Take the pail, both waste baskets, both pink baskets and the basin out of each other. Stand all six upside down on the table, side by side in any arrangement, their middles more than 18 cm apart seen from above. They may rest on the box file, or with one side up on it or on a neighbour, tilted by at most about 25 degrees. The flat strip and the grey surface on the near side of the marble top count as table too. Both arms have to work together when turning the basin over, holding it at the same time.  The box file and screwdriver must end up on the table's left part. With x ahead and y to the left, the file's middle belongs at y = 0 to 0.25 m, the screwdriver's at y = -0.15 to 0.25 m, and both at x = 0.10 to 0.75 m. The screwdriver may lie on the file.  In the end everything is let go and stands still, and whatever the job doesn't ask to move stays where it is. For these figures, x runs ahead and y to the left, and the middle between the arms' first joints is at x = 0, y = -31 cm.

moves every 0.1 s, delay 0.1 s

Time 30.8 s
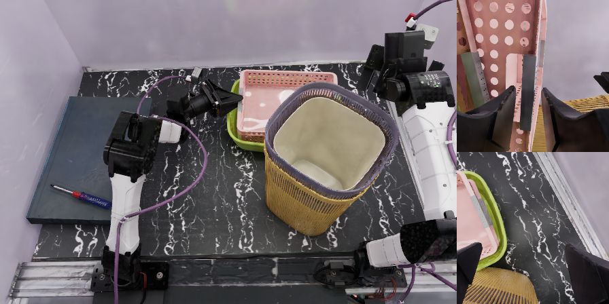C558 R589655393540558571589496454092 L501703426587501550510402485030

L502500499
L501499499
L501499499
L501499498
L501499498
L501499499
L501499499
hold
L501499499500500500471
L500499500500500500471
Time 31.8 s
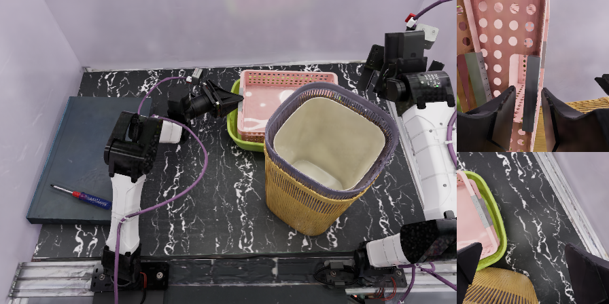C558 R589655393540558571589496454092 L501703427586502551510401486024

L500499500500500500482
L499504499498500501487
L499504499498500501487
L499504499498500501487
L499504499
L499504499
L499503499
L499503499
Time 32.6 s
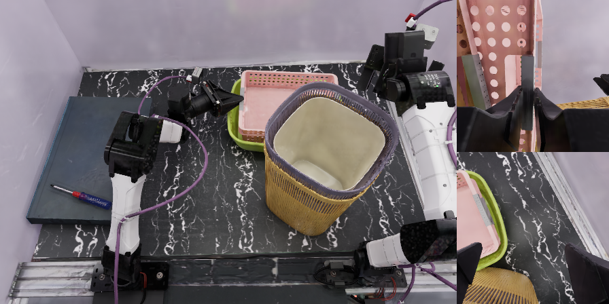C558 R589655393540558571589496454092 L501702427586501551510402485014

L500501499
L500498499500500502490
L502492498501499503490
L503485498502499505490
L506472498504498509490
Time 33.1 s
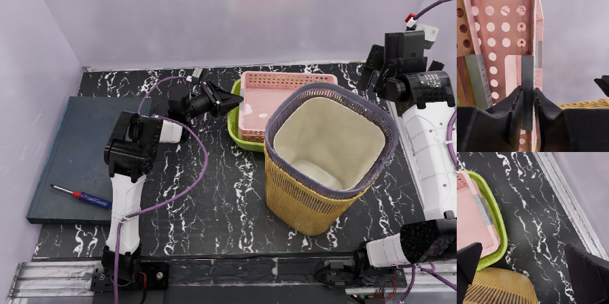C558 R589655393540558571589496454092 L501703427586503551511401487014

L508460497506497511490
L511443498508496515490
L514429499511496518490
L513418501513496520490
L510413502514496520490
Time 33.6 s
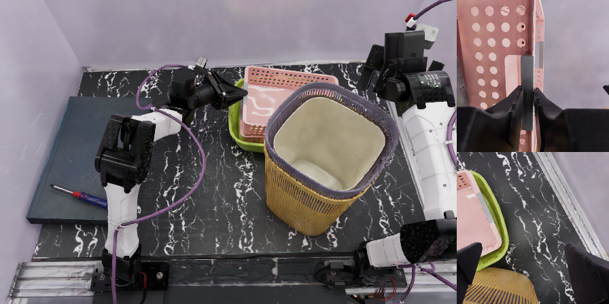C558 R589655393540558571589496454092 L505693426583518554528405489014

L503414504513496520490
L495416506512495519490
L482414505511495516490
L471413502510495514490
L456417496508495509490
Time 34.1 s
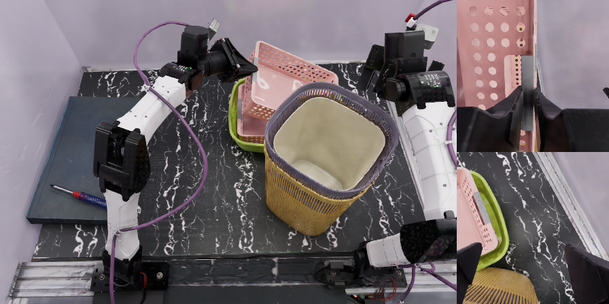C558 R589655393540558571589496454092 L509668426576534555550415483013

L444424492507495505490
L435442480506492509490
L432448466507489513490
L435444448512487520490
L438436438518486524490
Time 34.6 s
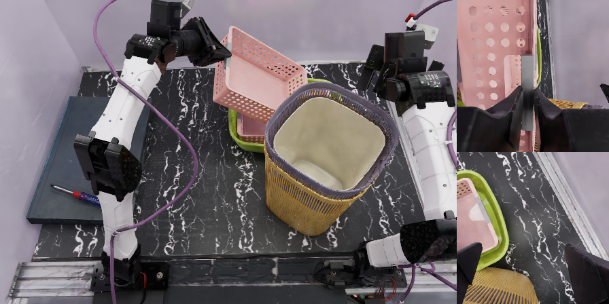C558 R589655393540558571589496454092 L490653421564548560565425490013

L435443437521486532490
L432461441520485539490
L433485452517488549490
L432501463515490556490
L431511483512492562490
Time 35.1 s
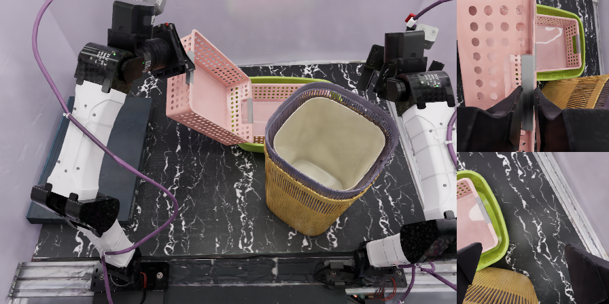C558 R589655393540558571589496454092 L469638395534557575591460488013

L429512499511493564490
L429512524509494565490
L430512542508495564490
L437512559505498560490
L446516573503501556490
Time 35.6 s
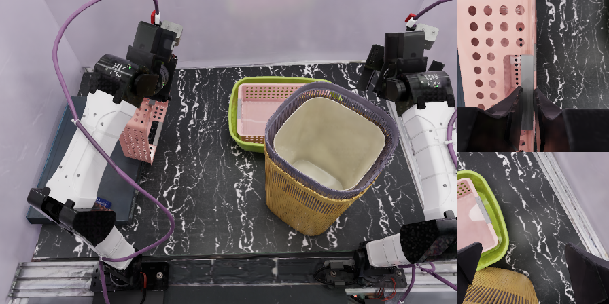C558 R589655393540558571589496454092 L449650392489566574593533485013

L453518583500504549490
L458518584498507544490
L464517582498509539490
L467516579499511537490
L472520572503509534490
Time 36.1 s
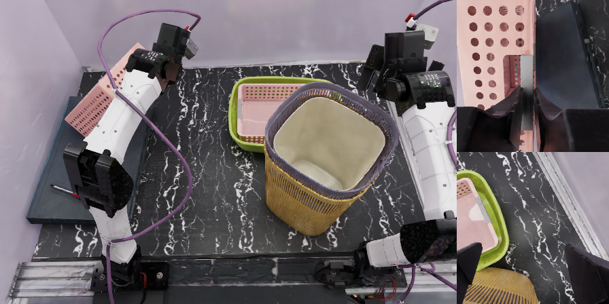C558 R589655393540558571589496454092 L436669418463564567560572464013

L476528565506508531490
L481534552511505527490
L484535544515503524490
L487534538519501520490
L488534535521500518490
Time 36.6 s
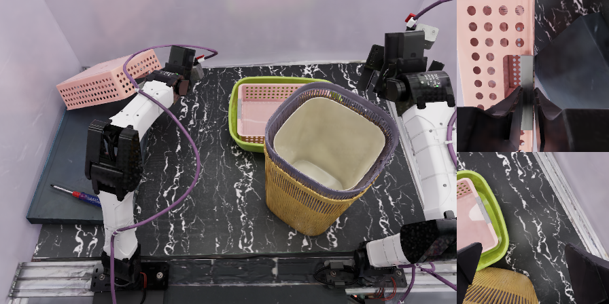C558 R589655393540558571589496454092 L432692434455556570527583451013

L490537532522500516490
L491539528522500515490
L493536524520501513490
L495534521518501511490
L496523516515501508490
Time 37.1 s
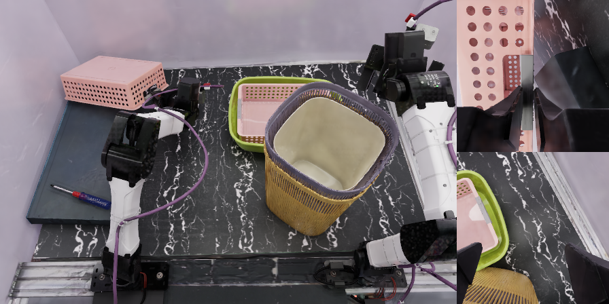C558 R589655393540558571589496454092 L431715442449538577504591458013

L497515513513501505490
L496505508511501503490
L497500507510501501490
L496496505509500500490
L496494504509500499490
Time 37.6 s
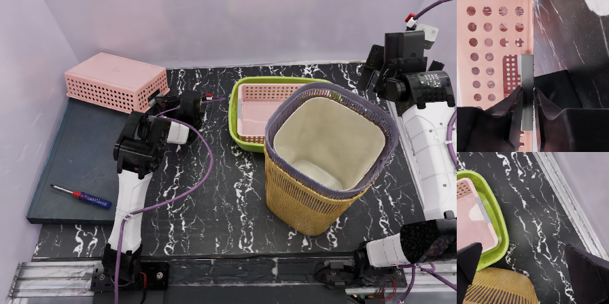C558 R589655393540558571589496454092 L431723445448529580496593463013

L495492504508499498490
L495492503508499498490
L495492503507499498490
L495492503508499498490
L495492503507499498490
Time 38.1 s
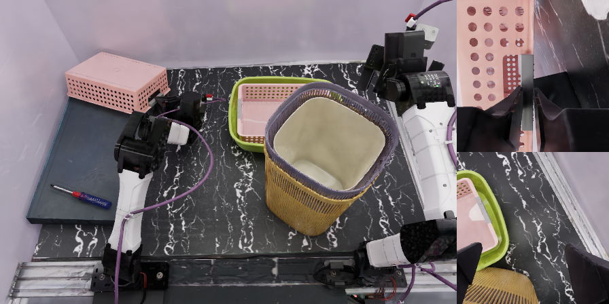C558 R589655393540558571589496454092 L431723445449528581495593465013

L495493503506499498490
L496494502505499499490
L497495501503499499490
L498496500
L499496500
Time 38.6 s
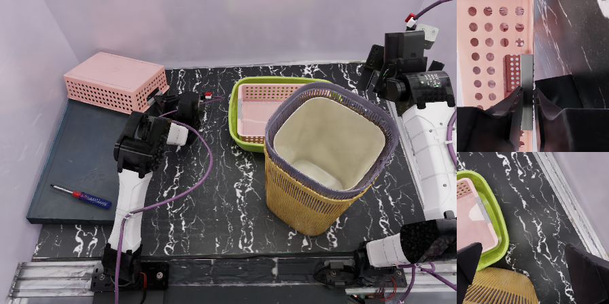C558 R589655393540558571589496454092 L430722446449525582497595469013

L499496500
L499497500
L499497500
L500497500
L500497500
L500497500
L500497500
L500497500
L500497500
L500497500
L500497500
L500497500
L500497500
L500498500501499500518
L500498500501499500518
L500498500501499500517
L501499501
L502499502
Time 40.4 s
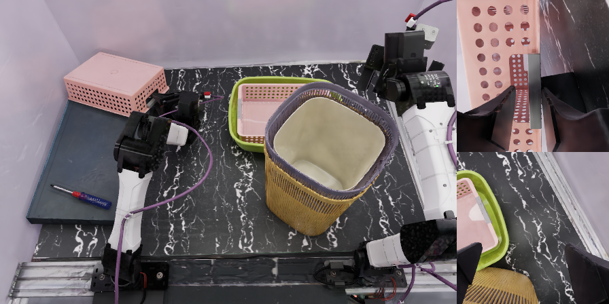C558 R589655393540558571589496454092 L430722445447524581497595470030

L502499502
L502499502
L502499502
L502499502
L502501502499501499500
L502502501497501498500
L503507500492501495500
L504512498487501492500
L508514491485501490500
L511513483484501489500
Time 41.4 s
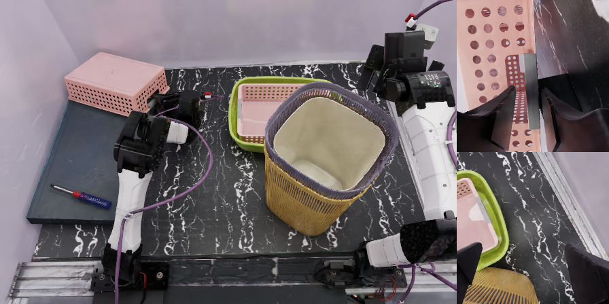C558 R589655393540558571589496454092 L430723446448530580499594465030

L516501471491500486500
L521491463498498483500
L520468464511495470500
L518450469520491459500
L520444478519490448500
